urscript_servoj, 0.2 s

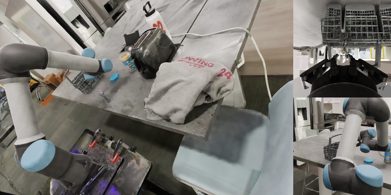R joints -167 -48 97 -182 -26 135, 585 506 167, 8 94 -33, -100 8 0, 37. Camera 134 -720 501, 39 70 -60, 47 -71 -52
servoj([-2.9066, -0.8295, 1.7013, -3.1748, -0.4572, 2.3546])
rq_move(145)

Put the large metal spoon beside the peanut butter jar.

servoj([-2.9159, -0.8492, 1.7076, -3.1819, -0.4366, 2.3700])
rq_move(255)
